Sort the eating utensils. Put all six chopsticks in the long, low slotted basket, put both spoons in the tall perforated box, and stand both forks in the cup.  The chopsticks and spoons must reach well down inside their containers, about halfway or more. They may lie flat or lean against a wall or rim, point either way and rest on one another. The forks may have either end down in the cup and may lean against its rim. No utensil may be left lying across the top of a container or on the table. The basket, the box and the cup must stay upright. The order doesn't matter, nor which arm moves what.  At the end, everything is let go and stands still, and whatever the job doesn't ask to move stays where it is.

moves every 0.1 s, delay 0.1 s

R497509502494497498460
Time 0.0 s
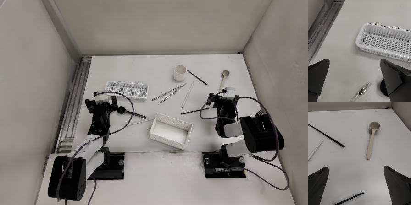C561 R593709383519511598598492482092 L432704372476519595597508523093

R493517504488493495460
R487525511480487492460
R482524519476481489477
R477521532470473488482
R475523537465467487493
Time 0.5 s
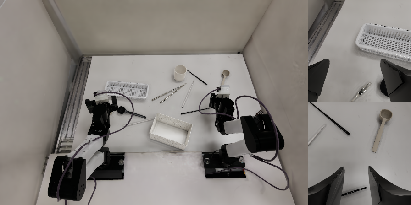C561 R589716385509528596599483496035 L432704372476519595597508523093

R472524545461462489500
R470528545459459492500
R472526545461461498500
R474521543464463502500
R479516538471469505500
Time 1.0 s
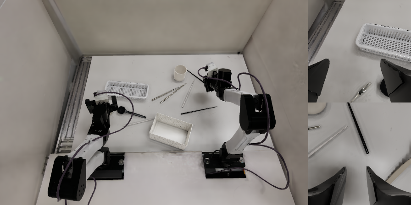C561 R580719410477562575588481543032 L432704372476519595597508523093

R483511534476474507500
R487508524482480507500
R491505521487485506500
R494502514492489505500
R497498513496493504500
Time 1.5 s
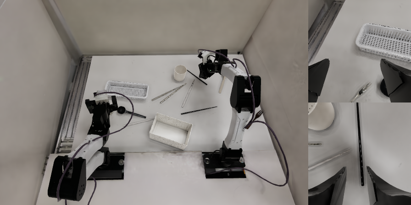C561 R575723429457575550574498567032 L432704372476519595597508523093

R499497507498496503500
R501495504499497502500
R501495501500498502500
R501495502
R502495502
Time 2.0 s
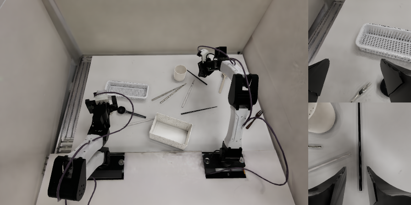C561 R574724430455576548573500569032 L432704372476519595597508523093

R501495502
R502495503
R500496503
R499498501
hold
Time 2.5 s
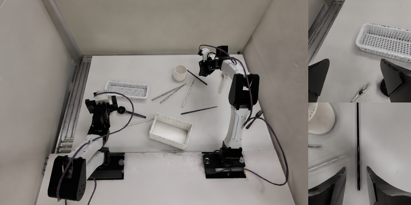C561 R575722431453574548572501569032 L432704372476519595597508523093

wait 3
R501506502502500500500
R503510504504500499500
R504524501503500499500
R506537497
R506540495500500500500
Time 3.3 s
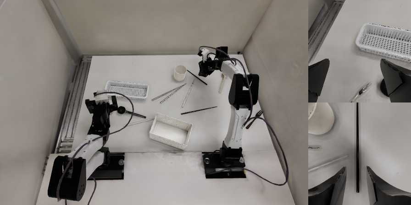C561 R575725431453574549572499570032 L432704372476519595597508523093

R505536496499501500500
R503524499
R501516501
R501512500
R501513499501500500500
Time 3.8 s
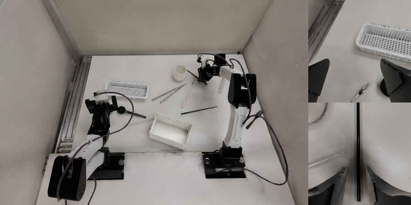C561 R576736429453575547572501570032 L432704372476519595597508523093

R501512499
R501512499
R501512497
R501511497
R501512496
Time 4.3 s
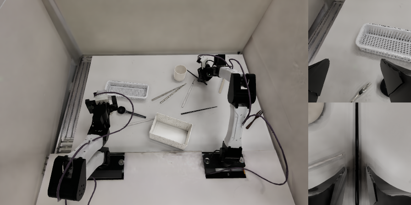C561 R576736430453574548572500570032 L432704372476519595597508523093

R502512495
R501512495
R501512495
R501511495
R502511494497501499500
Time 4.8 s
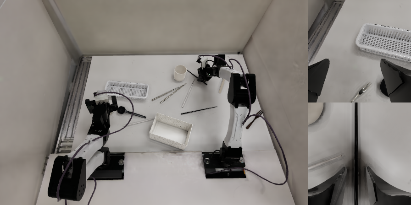C561 R575737430452573549571499570032 L432704372476519595597508523093

R502511493496501499500
R502511492496501499500
R502511492496501499500
R502511492495501499500
R502511492495501499500
